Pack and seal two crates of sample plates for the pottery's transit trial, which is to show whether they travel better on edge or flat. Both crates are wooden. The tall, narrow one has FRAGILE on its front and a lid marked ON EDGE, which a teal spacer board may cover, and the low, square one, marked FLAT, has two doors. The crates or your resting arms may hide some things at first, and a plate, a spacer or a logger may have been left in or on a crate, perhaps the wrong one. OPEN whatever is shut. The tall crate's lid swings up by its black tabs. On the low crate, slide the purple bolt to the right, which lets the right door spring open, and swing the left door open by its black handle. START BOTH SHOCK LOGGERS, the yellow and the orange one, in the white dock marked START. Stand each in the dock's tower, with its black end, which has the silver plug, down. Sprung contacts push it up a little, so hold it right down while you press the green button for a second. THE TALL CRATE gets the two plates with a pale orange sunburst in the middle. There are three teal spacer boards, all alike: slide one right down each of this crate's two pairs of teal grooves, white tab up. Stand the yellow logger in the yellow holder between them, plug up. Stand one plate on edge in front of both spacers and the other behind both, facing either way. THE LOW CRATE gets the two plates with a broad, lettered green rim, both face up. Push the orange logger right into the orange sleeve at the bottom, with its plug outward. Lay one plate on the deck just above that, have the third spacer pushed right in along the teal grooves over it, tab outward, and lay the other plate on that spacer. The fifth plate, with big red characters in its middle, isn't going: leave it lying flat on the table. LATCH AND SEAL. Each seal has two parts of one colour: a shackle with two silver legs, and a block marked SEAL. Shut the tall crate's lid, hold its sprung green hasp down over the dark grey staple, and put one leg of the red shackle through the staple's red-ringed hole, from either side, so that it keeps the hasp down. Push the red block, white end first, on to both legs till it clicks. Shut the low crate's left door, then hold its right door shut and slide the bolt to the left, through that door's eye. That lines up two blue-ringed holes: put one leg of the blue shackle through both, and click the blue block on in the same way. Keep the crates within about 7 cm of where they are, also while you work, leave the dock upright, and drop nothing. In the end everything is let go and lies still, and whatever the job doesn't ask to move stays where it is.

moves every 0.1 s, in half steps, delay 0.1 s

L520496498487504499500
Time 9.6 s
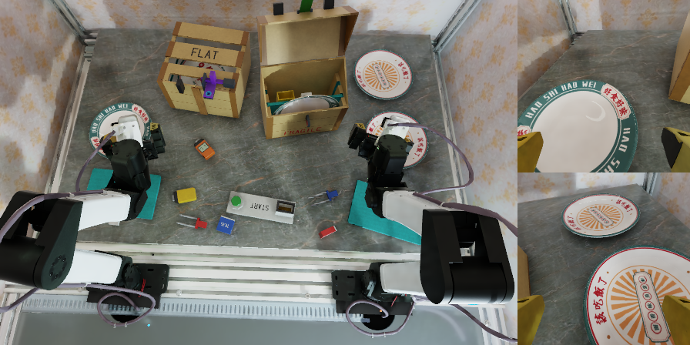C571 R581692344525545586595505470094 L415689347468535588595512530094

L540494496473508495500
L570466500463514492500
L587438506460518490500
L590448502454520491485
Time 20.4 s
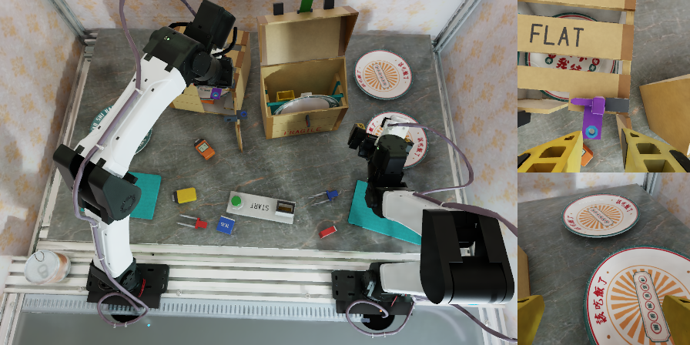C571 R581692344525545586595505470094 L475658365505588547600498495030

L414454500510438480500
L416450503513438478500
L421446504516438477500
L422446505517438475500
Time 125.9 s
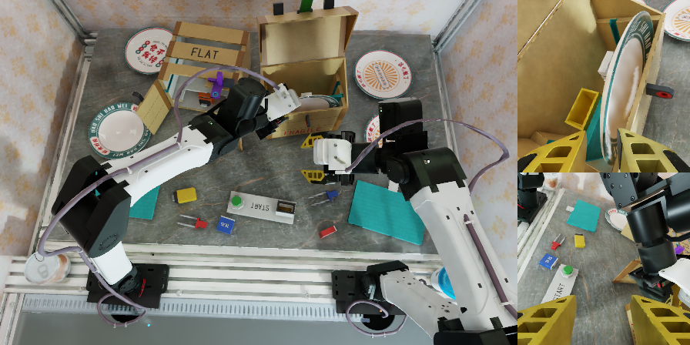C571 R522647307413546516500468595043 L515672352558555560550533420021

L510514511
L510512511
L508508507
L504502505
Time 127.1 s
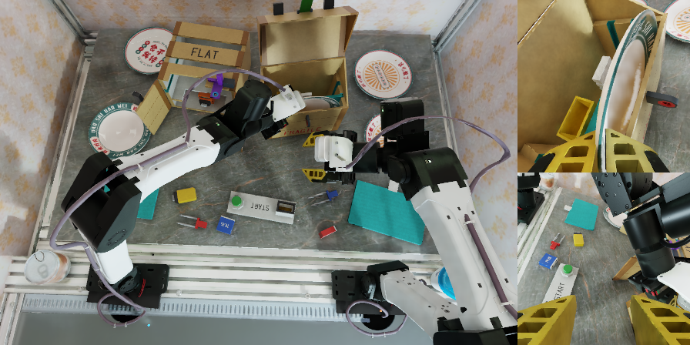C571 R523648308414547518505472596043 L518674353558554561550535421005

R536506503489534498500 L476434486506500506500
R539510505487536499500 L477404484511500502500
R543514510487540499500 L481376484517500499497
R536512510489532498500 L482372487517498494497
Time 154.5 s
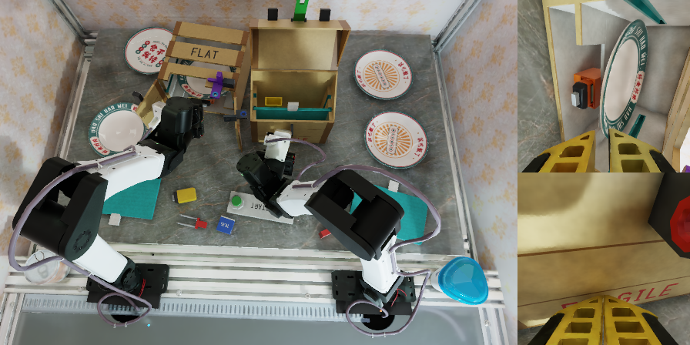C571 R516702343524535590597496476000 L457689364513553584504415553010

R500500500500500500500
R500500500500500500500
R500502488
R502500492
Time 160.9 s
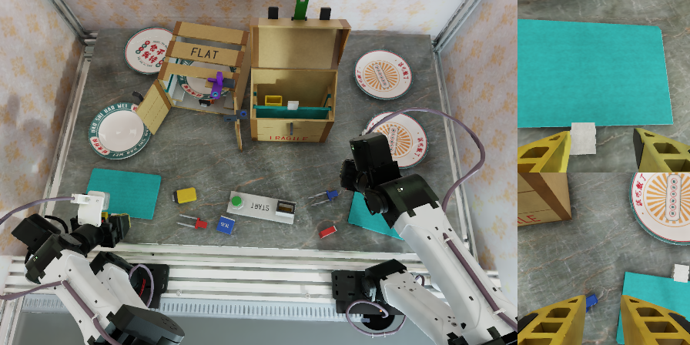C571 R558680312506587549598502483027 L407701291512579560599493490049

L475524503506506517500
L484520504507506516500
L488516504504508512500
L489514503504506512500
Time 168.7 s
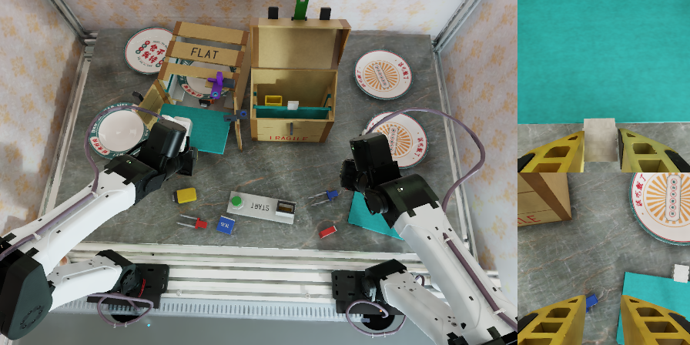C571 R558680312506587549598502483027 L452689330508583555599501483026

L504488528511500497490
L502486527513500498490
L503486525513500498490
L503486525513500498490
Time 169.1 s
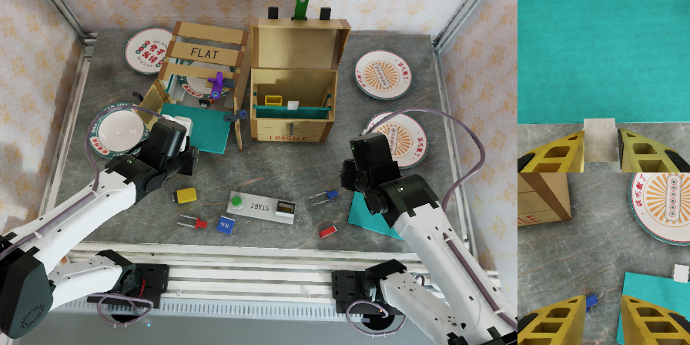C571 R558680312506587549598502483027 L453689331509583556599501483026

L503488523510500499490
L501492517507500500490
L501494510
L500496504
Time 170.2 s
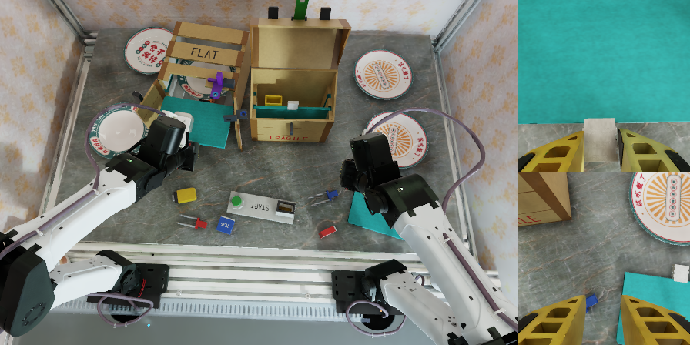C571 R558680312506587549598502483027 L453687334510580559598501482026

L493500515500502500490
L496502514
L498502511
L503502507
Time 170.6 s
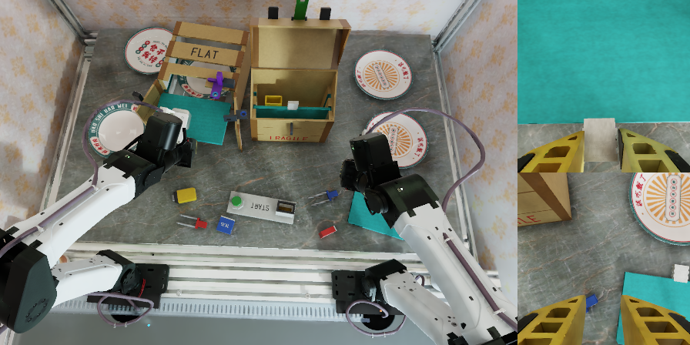C571 R558680312506587549598502483027 L452687336509580560598502483026

L504500505
L503500502
L503500502
L503500502
L503500502
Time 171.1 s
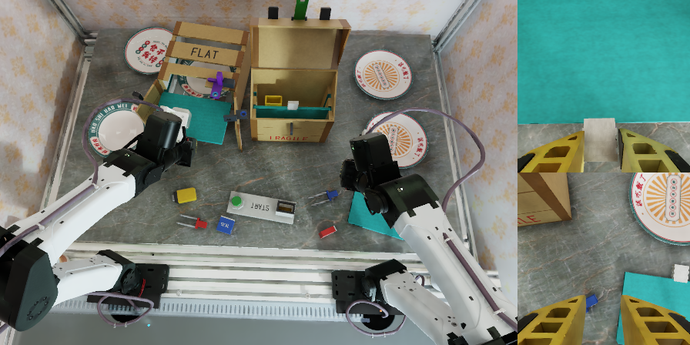C571 R558680312506587549598502483027 L452687337509580560598502482026

hold
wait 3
L504500500
L509500501501502498490
L507500500
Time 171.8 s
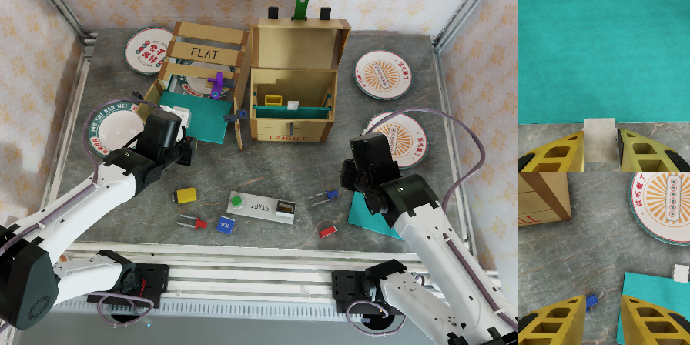C571 R558680312506587549598502483027 L452687337510580560598501482026

L507500497
L507502497
L505504496
L506504494
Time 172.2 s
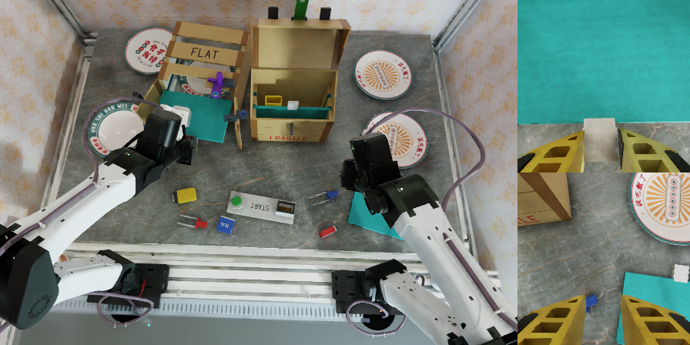C571 R558680312506587549598502483027 L453686338511579560598501482026

L506504494
L504504493
L500504496
L500504496
L500504496
L500504496
L500504496
L500504496
L500504496
L500504496
L499504497
L499504497
L498504496
L498504496
L499502497
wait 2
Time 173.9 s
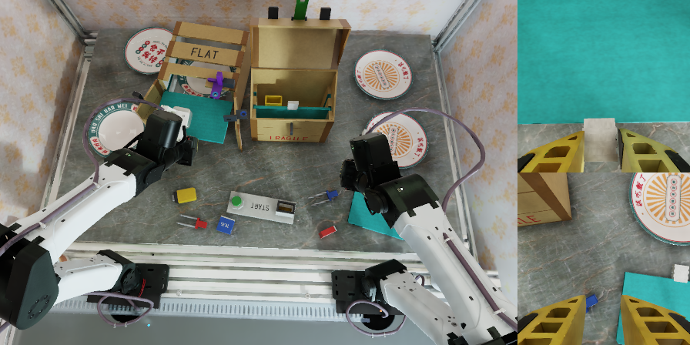C571 R558680312506587549598502483027 L453687337511579560598501481026

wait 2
L499500506
L497500512
L498500515
L499498521
L501496526
L501490529
L501484529
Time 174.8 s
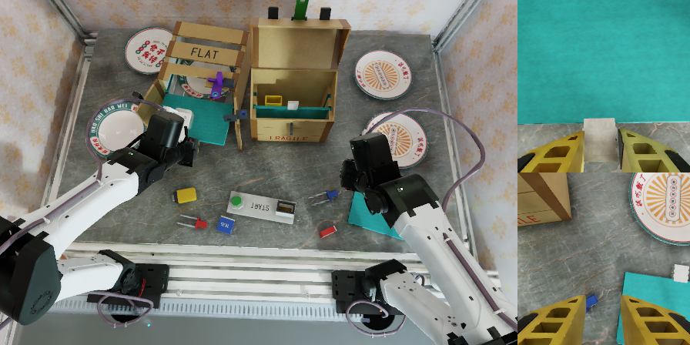C571 R558680312506587549598502483027 L453690337510581558598501481026

L501478526505498499490
L502478524505498499490
L500480523
L499482521
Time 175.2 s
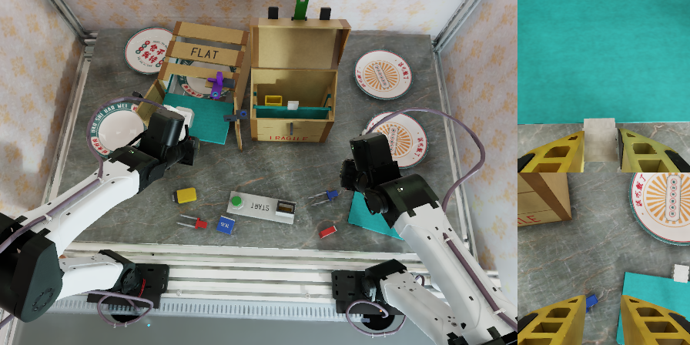C571 R558680312506587549598502483027 L453689338510581558598501481026

L501484522
L499484521507498497490
L499484521507498497490
L499486521508498498490
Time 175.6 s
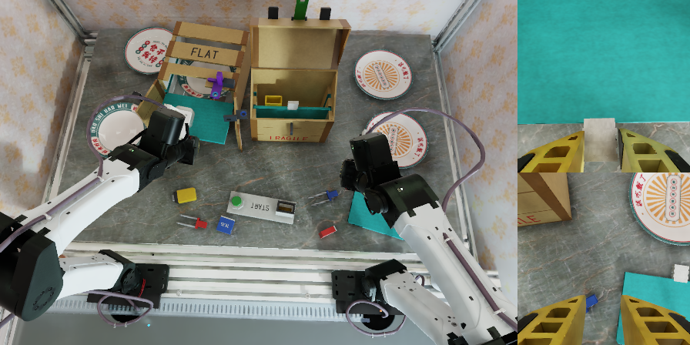C571 R558680312506587549598502483027 L453689338510582557598501481026

L495494497503498499490
L488502477497496501490
L489504472
L488506462
L485510451
L483504450502496501490
L483494455508496498490
L488492474507496500490
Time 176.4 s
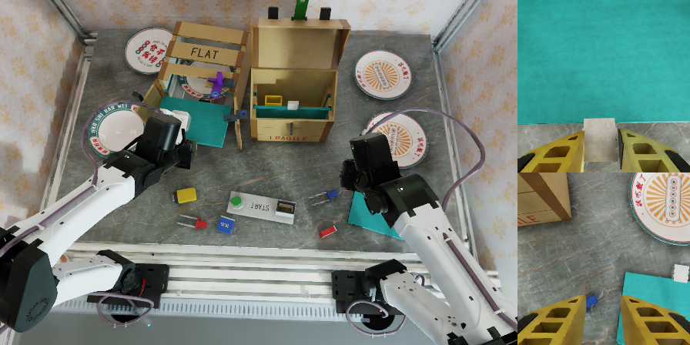C571 R558680312506587549598502483027 L452688334511581558598500482026

L491494492504498500490
L493500503
L494502506
L502502508
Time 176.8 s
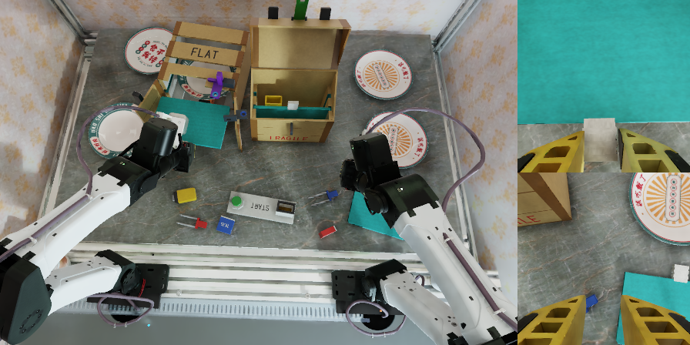C571 R558680312506587549598502483027 L451687333512579560598499482026

L507502511499502502490
L507498511
L506498506
hold
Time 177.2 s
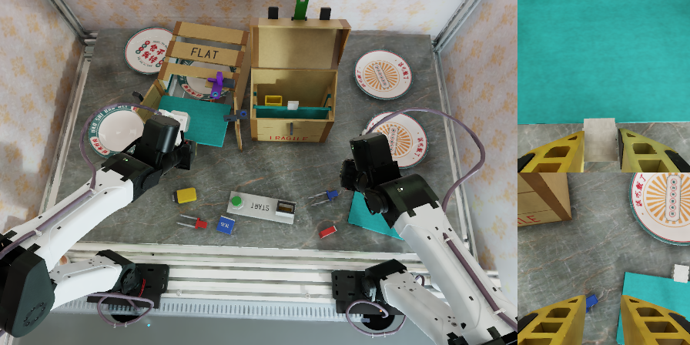C571 R558680312506587549598502483027 L452687335511579560598499482026

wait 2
L502500504
L503498511
L503498514
L499498509
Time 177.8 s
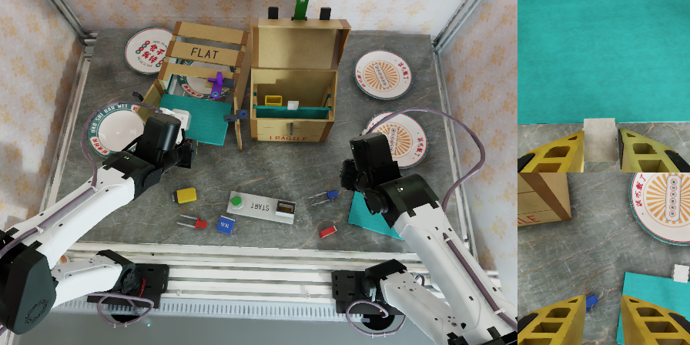C571 R558680312506587549598502483027 L452687336511579560598500482026

L498500503
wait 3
L500500504
L501500510
L503500514
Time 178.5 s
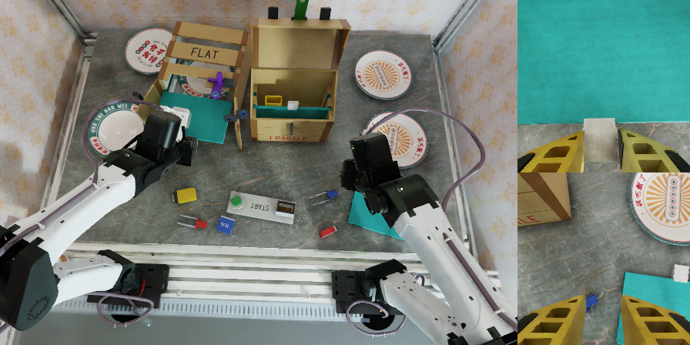C571 R558680312506587549598502483027 L452687337511579560598500482026

L503500514
L505500515
L503500514
L503500511
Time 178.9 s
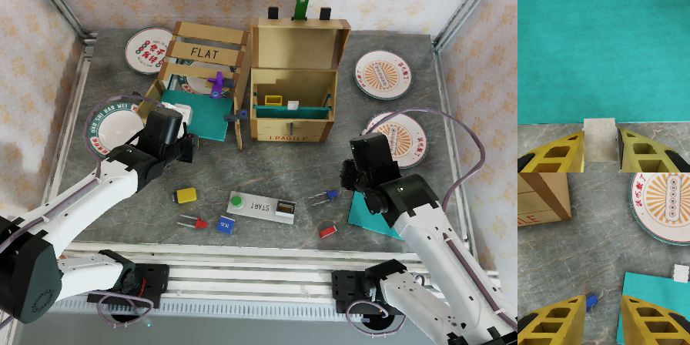C571 R558680312506587549598502483027 L453687339511580559598500482026

L500498507
L500498507
L500498507
L500498507
L500498507
L500498507
L500498507
L511478513509502496490
L521458520517504491490
L523450523521504489490
L527442528524504487490
L527442528524504487490
L526442527524502487490
L518460544517502491490
L512478558510500495490
L516482570507500497490
L515488577505500496490
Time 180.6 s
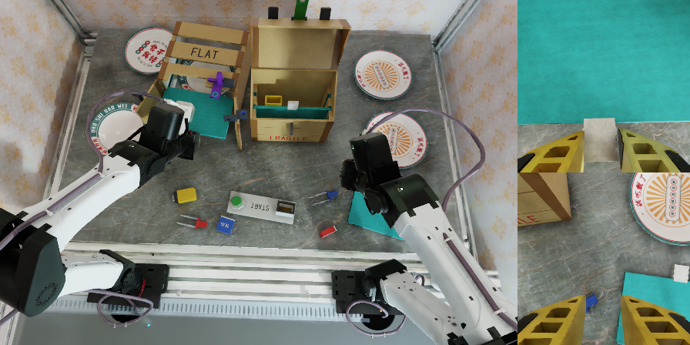C571 R558680312506587549598502483027 L454687343511580559598501481026

L511494563504500498490
L508498556501500498490
L506502552498498499490
L504504547
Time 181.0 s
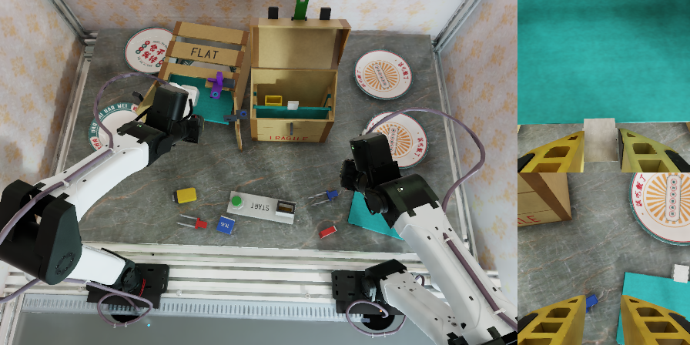C571 R558679312506587549598502483027 L456687353511580559598501480026

L501506533496498500490
L500504523
L500502519497498501490
L503500518
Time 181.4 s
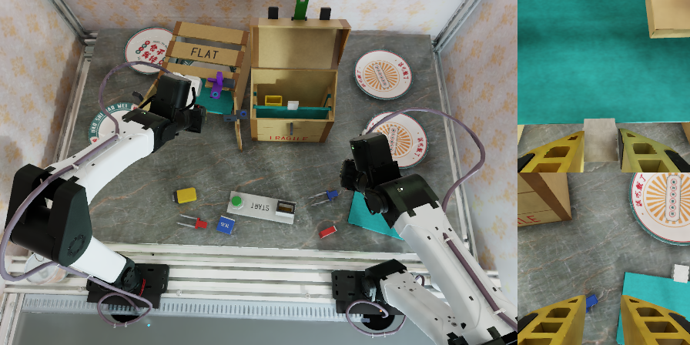C571 R558679312506587549598502483027 L457688358511580558598501480026

L504500524503498499490
L505498526
L506496525
L506494517504500498490
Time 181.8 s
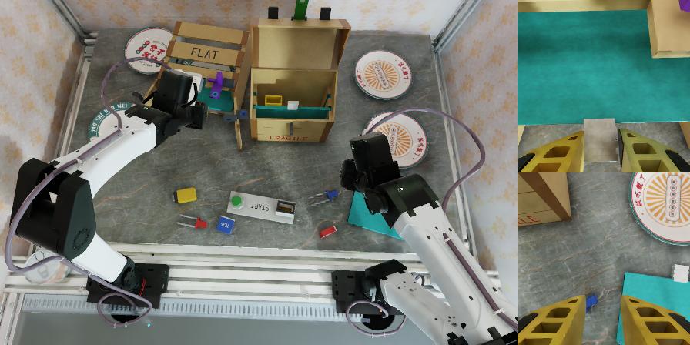C571 R558679312506587549598502483027 L458688361511580558598501481026

L503494514
L504494509
L504494509
L504496509
L502494508
L503494507
L503494507
L503494507
L503494507
L504494505
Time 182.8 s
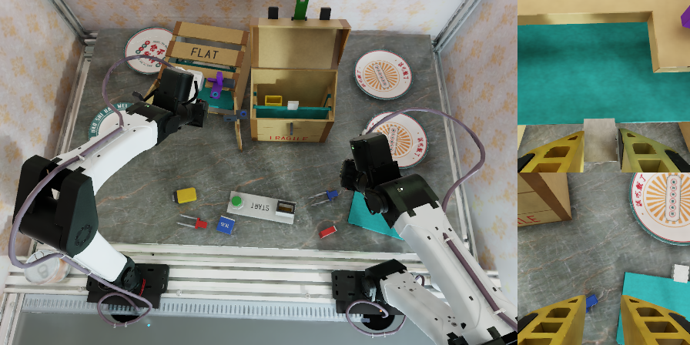C571 R558679312506587549598502483027 L458688362511580559598501481026

L502494504
L502494504
L502496504
L502496504
L502496504
L502496504
L502494504
L502496504
L502496504
L502496504
L502496504
L501496503
L501496503
L502496501
L502496501
L502496501501500498514
L502496501501498498511
L502496501501498498509
L492514486492498505500
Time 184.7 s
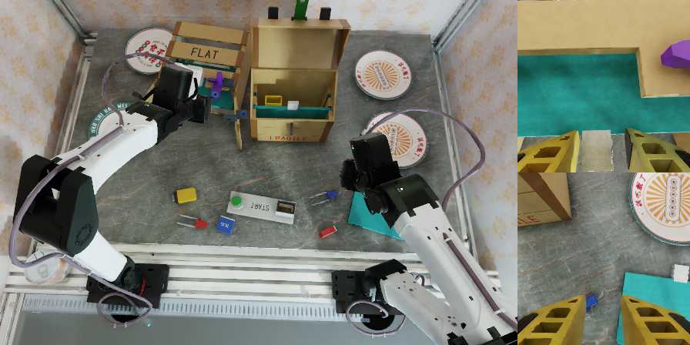C571 R558679312506587549598502483027 L459685365513577562598499480036

L490514485492498505500
L492514486492498505500
L496504488506498501500
L499494490519498500500
L499494490535500496500
L495488490545498495500
L499484495554498492500
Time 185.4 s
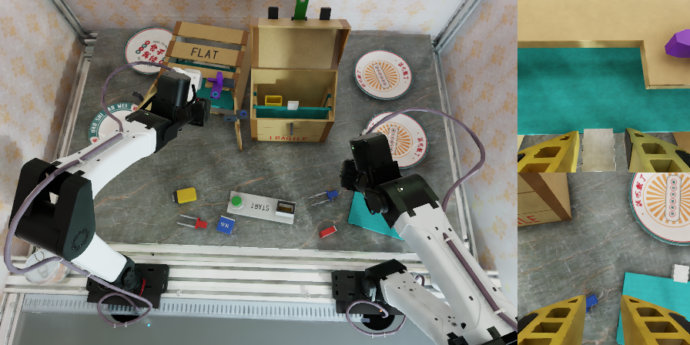C571 R558679312506587549598502483027 L458686364515571569598498481036

L502478501558500493500
L504472505561500492500
L502468504565500493500
L502474501564498494500
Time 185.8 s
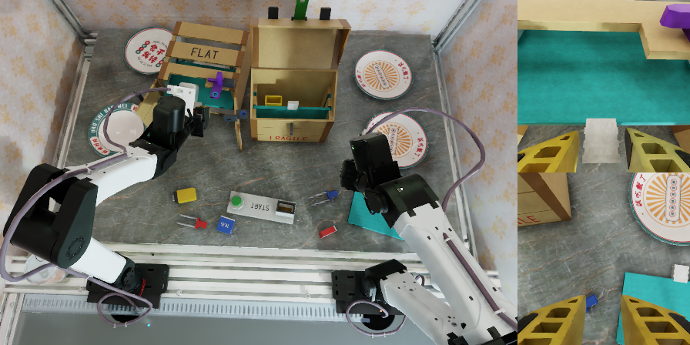C571 R558679312506587549598502483027 L458687363518552584598496482036

L502492497560498497500
L498514492544498501500
L496520488534498502500
L496504488524498503500
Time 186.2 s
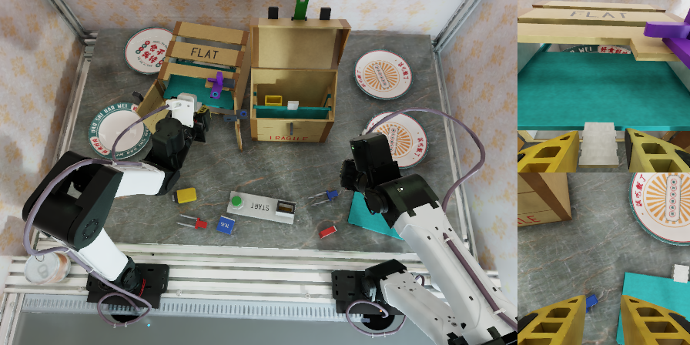C571 R558679312506587549598502483027 L458687363519529594598496481036

L497500489516500505500
L498504487508500507465
L498518485501500510465
L497530482496500511476
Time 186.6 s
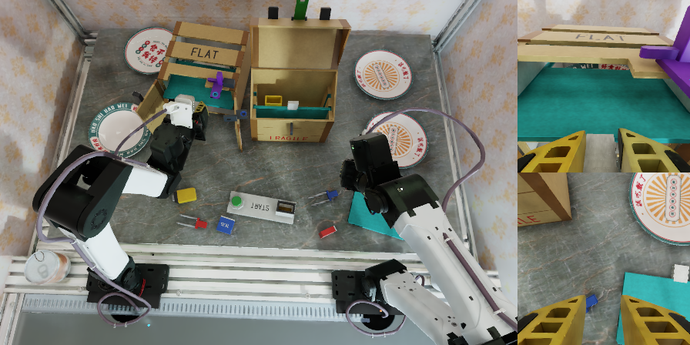C571 R558679312506587549598502483027 L458684363519519596598495481025

L497530482496500511476
L497528486494500510477
L499528509492502509490
L502528532489502510490
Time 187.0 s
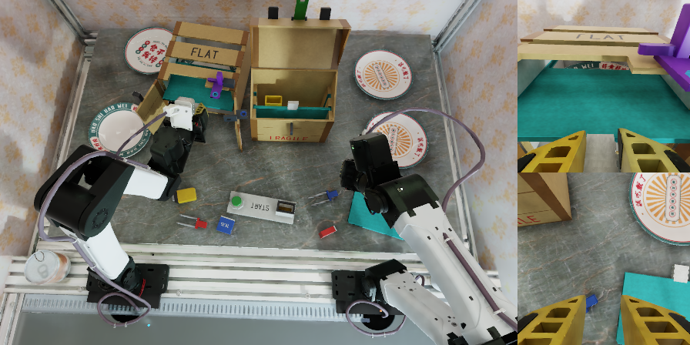C571 R558679312506587549598502483027 L458684362519517597598496482025

L505528545489502510490
L509528555489502507490
L508530549487504506490
L506530541485504505490
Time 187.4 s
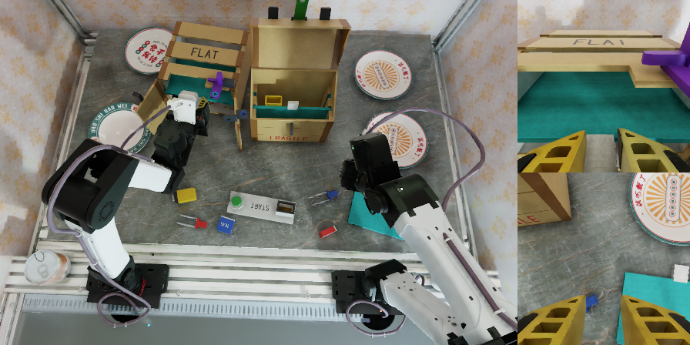C571 R558679312506587549598502483027 L459684368518516597598498482024

L504530535484504504490
L503530525484504504490
L504530521485504502490
L502528520486504503490
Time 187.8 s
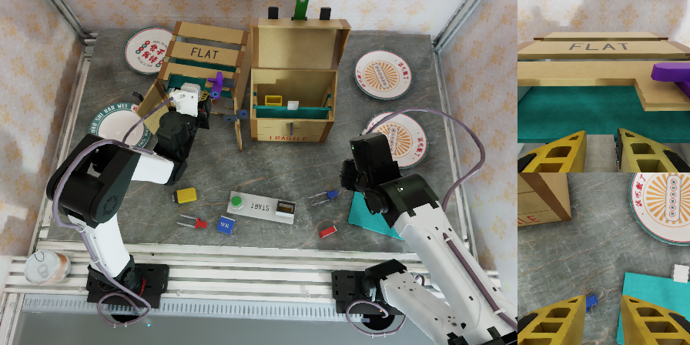C571 R558679312506587549598502483027 L460684372518516597598499482024

L503526523487502502490
L504524524487502502490
L504524524487502502490
L503524518487504502490
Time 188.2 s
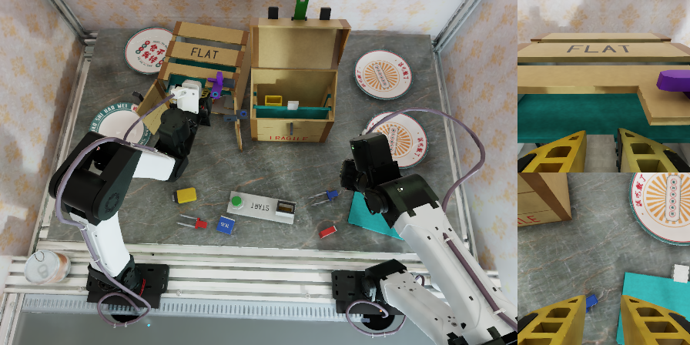C571 R558679312506587549598502483027 L460684374517516597598499483024

L502524513487504502490
L501524510487504502490
L501524510487504502490
L501524510487504502490
L501524510487504502490
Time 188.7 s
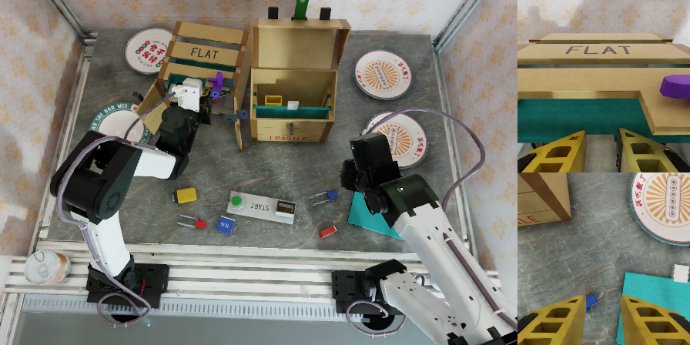C571 R558679312506587549598502483027 L461684375517517597598499483024

L501524505489504503490
L500524500490502501490
L500524500490502501490
L500524500490502501490
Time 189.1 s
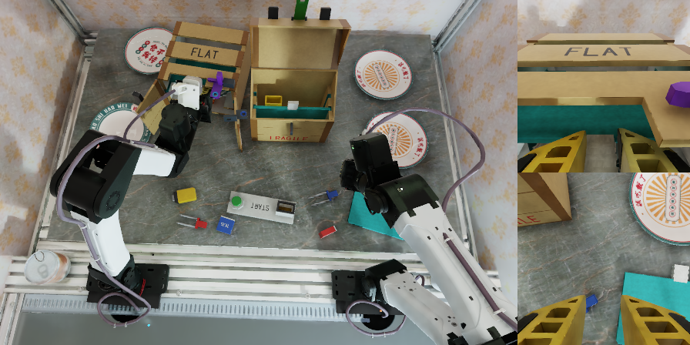C571 R558679312506587549598502483027 L461684377518517597598499482024

L500522500490502501490
L500522500492502502490
L502484492504500498514
L504446486516498493508
L499454462513498494507
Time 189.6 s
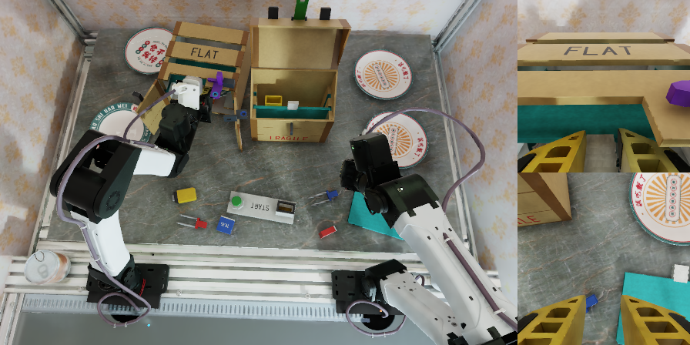C571 R558679312506587549598502483027 L461684376518518597598499482029

L489456440511496493500
L474460423508500502500
L467448422508504510500
L475438448514502508500
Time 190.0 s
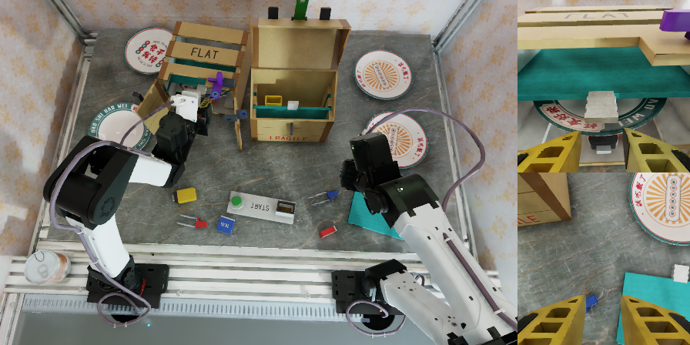C571 R558679312506587549598502483027 L458690368519526595598501480033

L472446450510508518500
L461462449504512528500
L448474436498514538500
L446474435498516543500
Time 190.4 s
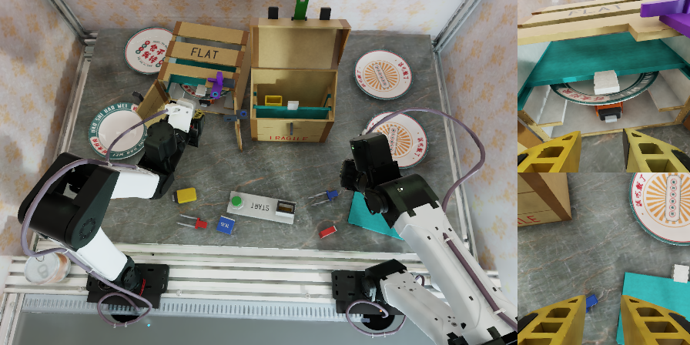C571 R558679312506587549598502483027 L454688359521531593596511474033

L450482435497520545500
L450494432496522546500
L447504433492522549500
L450510432491524550500
